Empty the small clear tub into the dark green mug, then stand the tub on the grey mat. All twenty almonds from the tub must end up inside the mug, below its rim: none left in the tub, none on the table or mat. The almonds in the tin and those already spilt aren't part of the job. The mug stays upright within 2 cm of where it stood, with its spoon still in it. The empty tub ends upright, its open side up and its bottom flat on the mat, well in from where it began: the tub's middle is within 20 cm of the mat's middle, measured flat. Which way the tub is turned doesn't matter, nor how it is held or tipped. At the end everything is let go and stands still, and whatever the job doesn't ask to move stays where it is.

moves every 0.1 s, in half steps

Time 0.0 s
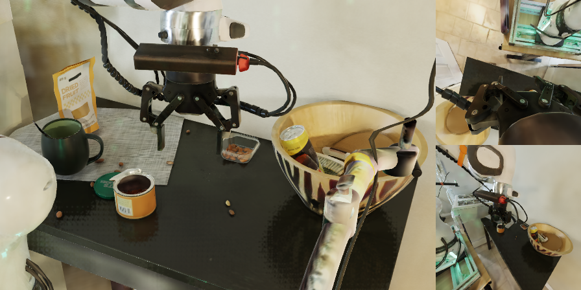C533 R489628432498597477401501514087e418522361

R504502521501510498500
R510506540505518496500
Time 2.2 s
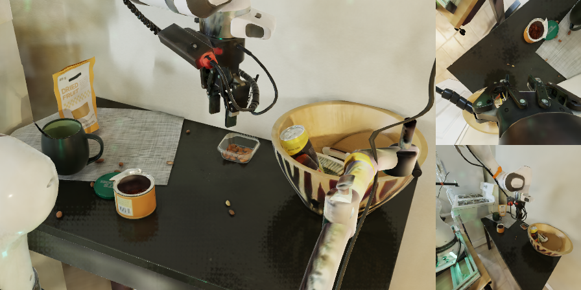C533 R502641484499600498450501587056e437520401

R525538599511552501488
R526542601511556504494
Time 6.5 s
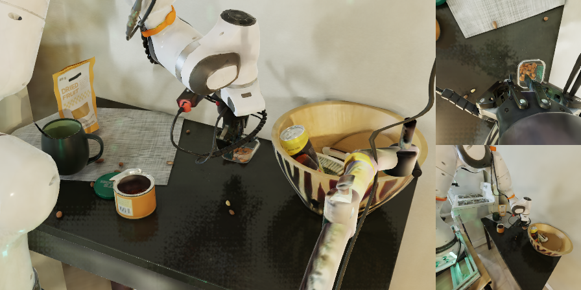C533 R508685523498598519543484589038e452547441

R508516507503494499500
R506516506502494501500
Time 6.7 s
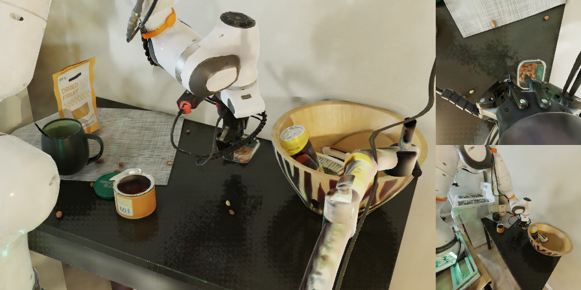C533 R509686523498598519543483589038e453548442

R506518506502494501500
R506520506502494501500
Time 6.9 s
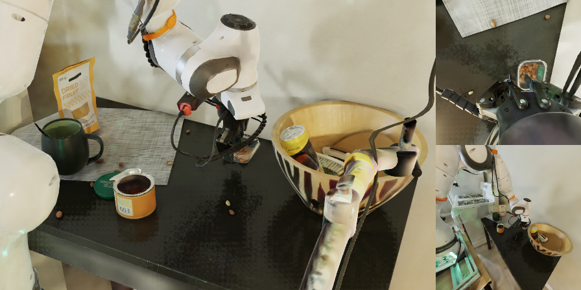C533 R509687524498598519543484589038e453549442

R507516504503494499500
R505510503503492499500
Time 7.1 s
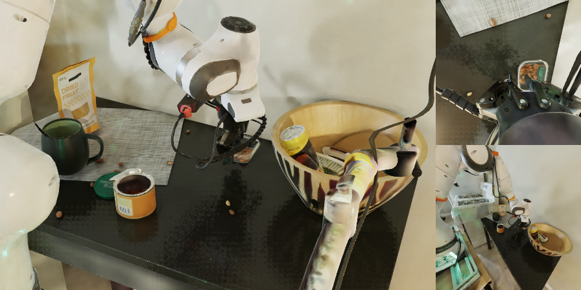C533 R509688524498598519543484589038e453550443

R506504501503492499500
R506500501502494501462
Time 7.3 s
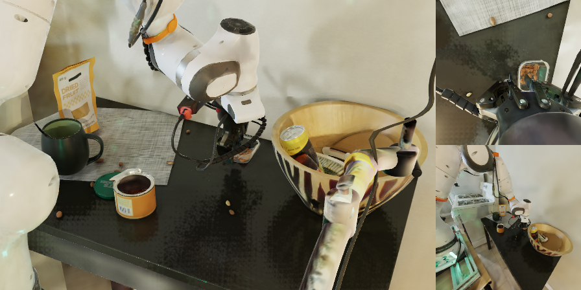C533 R509689524498598519543483589038e453550443

R506498501502494501462
R504498500502494501465
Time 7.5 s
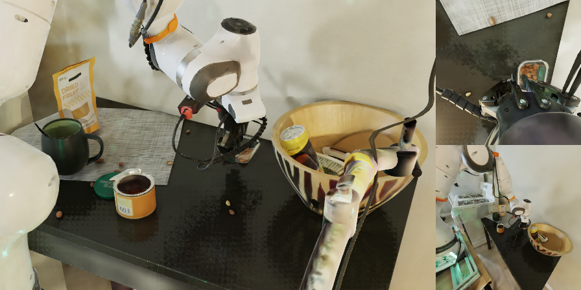C533 R509689524498598520542483589019e454550443

R503500499502494501476
R501500498500496500486
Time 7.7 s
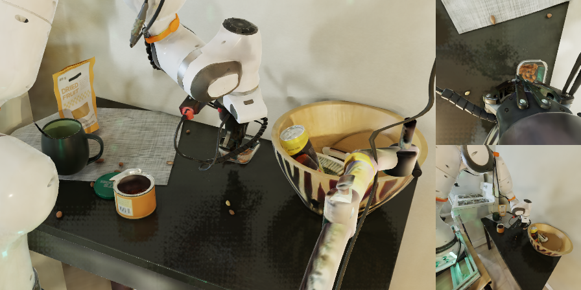C533 R509688524498598520541483590003e454550443

hold
hold
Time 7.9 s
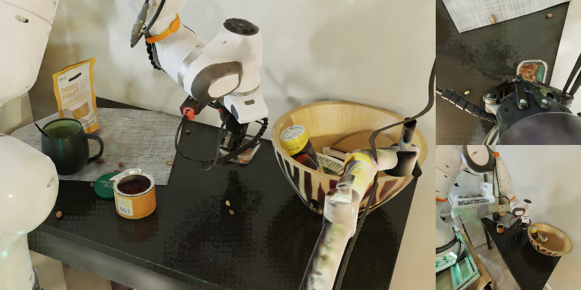C533 R510688524498598520540482590003e454550443

hold
hold
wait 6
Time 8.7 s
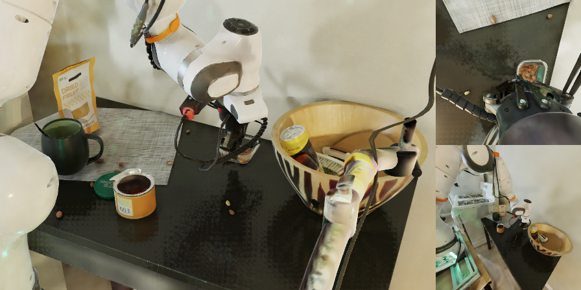C533 R509688524498598520540482590003e454550443

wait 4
R501480498
R500460500
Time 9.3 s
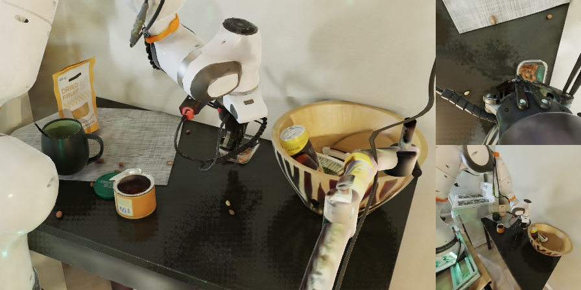C533 R509688525498598520540482590003e454550443

R495430502500490500497
R489402499499478502497
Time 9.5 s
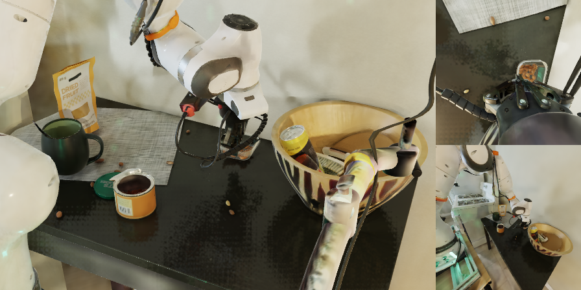C533 R509685526498598520538482591003e453549442

R479384497499464502497
R473376492499454502497
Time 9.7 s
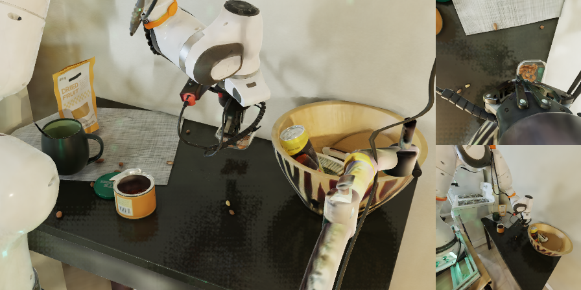C533 R509680526496598520533482593003e453546440

R460382489499450502497
R453392485499446502497
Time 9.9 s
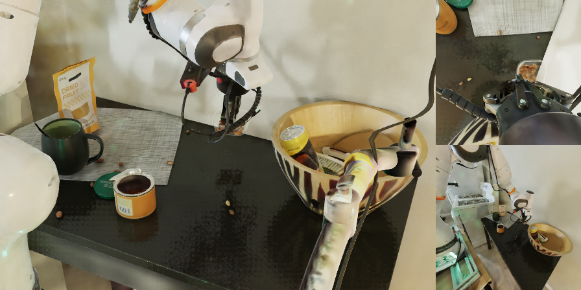C533 R506670527493598519518482597003e451542436

R440406485499446502497
R428418485499444502497
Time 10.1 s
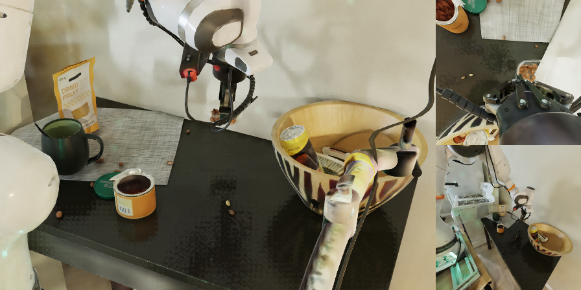C533 R504665528491598518509483598003e450539434

R417428484500444500497
R410434482498444499497
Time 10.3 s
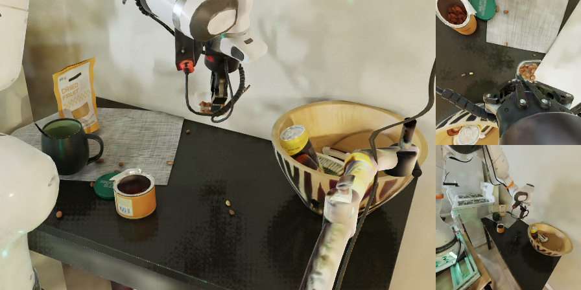C533 R497659529488598516492483598003e448536432

R404442479496444495497
R401446477495446493497
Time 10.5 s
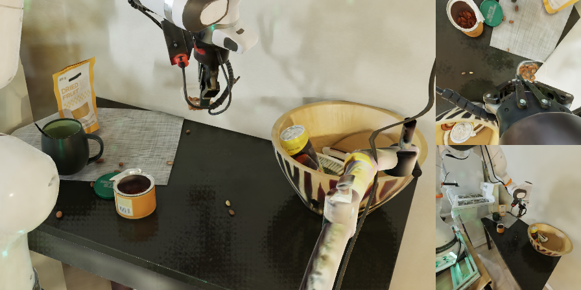C533 R491656529487598514479484596003e446534430

R423460478495460493497
R421466477494462490497
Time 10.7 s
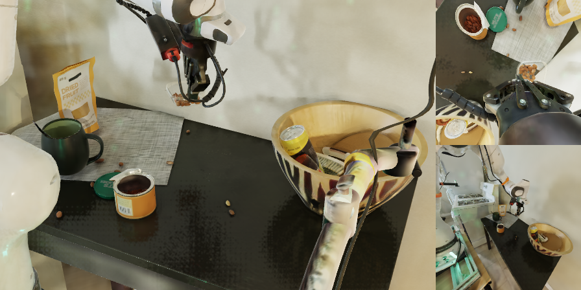C533 R485653529488599512469485594003e443533428

R418468475493460487497
R434474475495466488497
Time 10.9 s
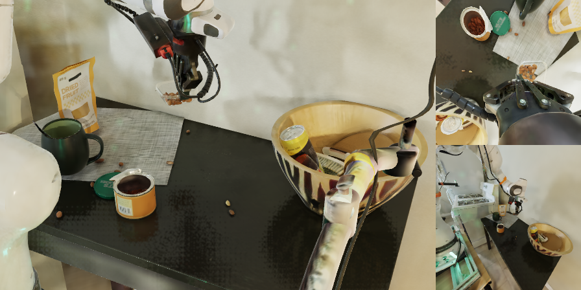C533 R481652529489599510462487592003e442532428

R422474475496464486497
R417474472495462484497
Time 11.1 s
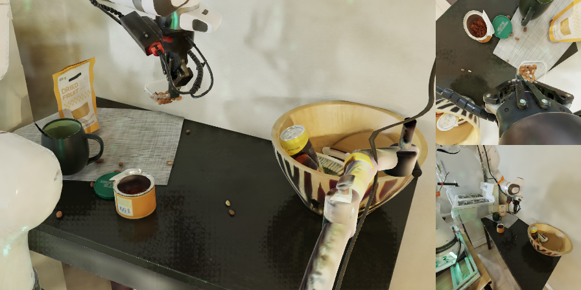C533 R474651529492599507453490588003e439531426

R431476473496468486497
R422478475497466485497
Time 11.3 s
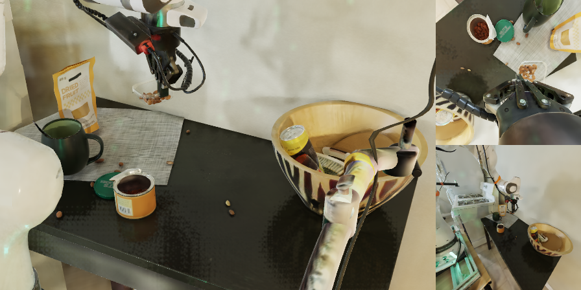C533 R470651529495600506447493584003e437530425

R419480473497464480497
R432482474499470481497
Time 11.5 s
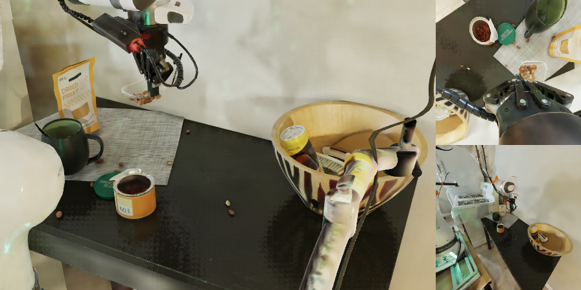C533 R463650528499600503437497578003e435528424

R422484475502470480497
R420486476503468479497
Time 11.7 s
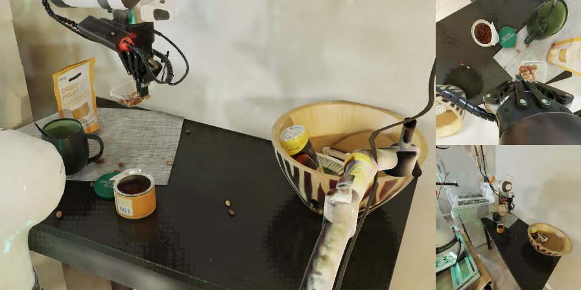C533 R459649527502600502433499574003e433528423

R432488478505474480497
R432490478506476481497
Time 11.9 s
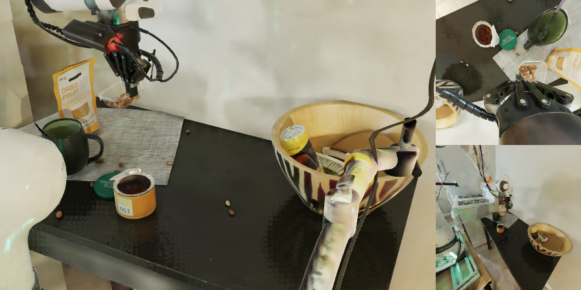C533 R452649527508600502426504567003e431527421

R439490478508478482497
R444492478507480483497
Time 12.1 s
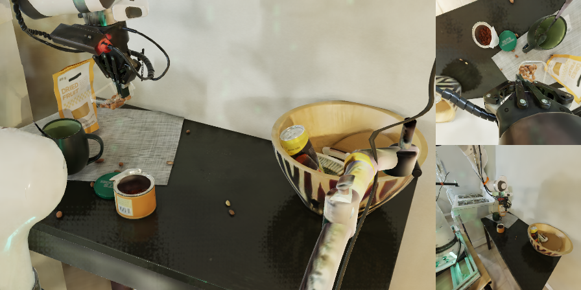C533 R448650526512599503422507562003e429526420

R448490478508482486497
R464490482508488490497
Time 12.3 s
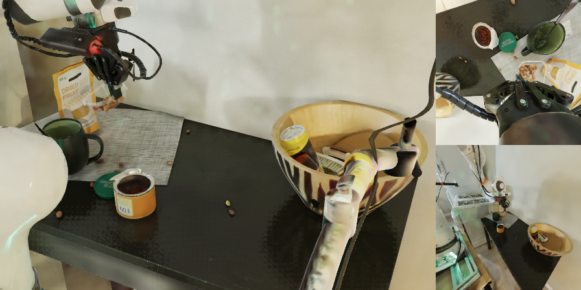C533 R444650525515599504420510559003e428525419

R471490482508490490497
R477490485507490492497
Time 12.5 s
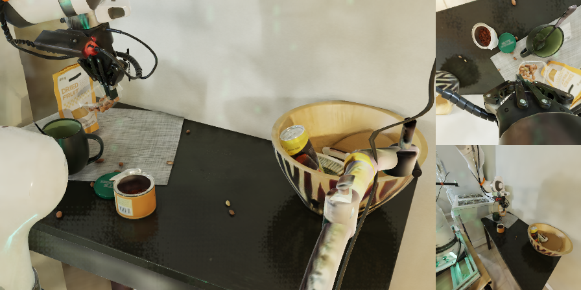C533 R443650525517598505418511557003e428525419

R477490485507492492497
R474492485507492492497
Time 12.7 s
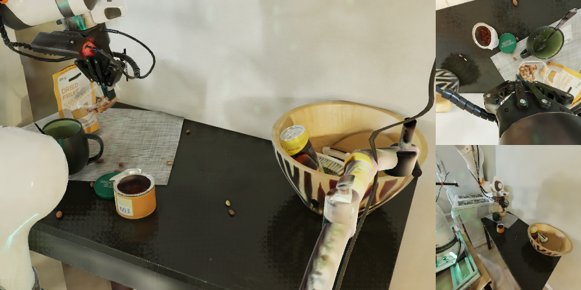C533 R442650524518598505417512555003e427525418

R474492485508492493497
R472492484508492493497
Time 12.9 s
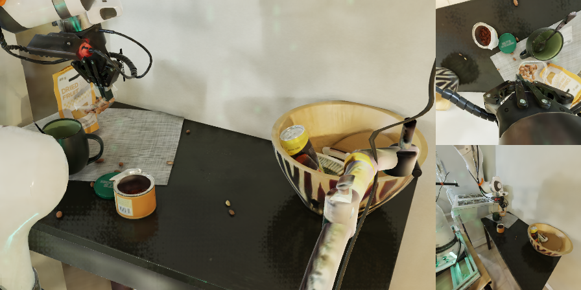C533 R440650524520598506416513553003e427525418

R474490485508492493497
R478490486507494495497
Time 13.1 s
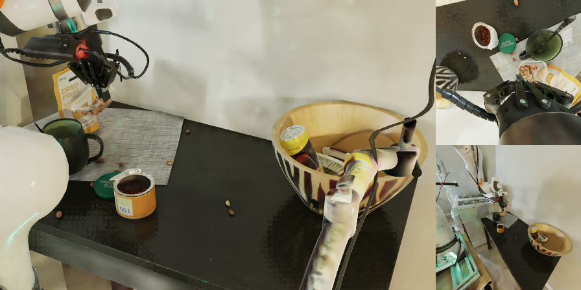C533 R439650524521597507416515552003e426525418

R484488489506496497497
R490488490505498498497
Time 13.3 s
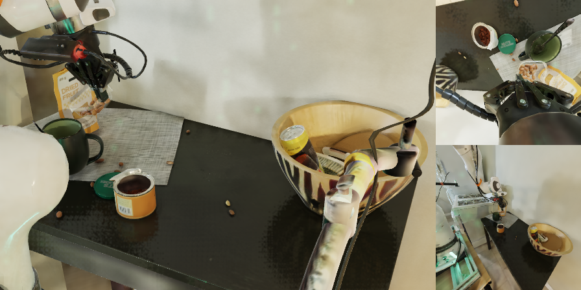C533 R438650524522597507415515551003e426524417

R492488489507500499497
R492490489507500499497
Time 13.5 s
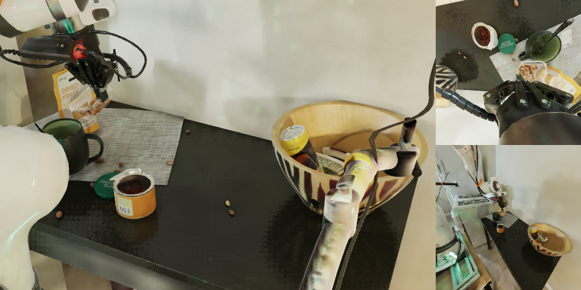C533 R438650524522597508415515551003e426524417

R492490489505500498497
R494490490
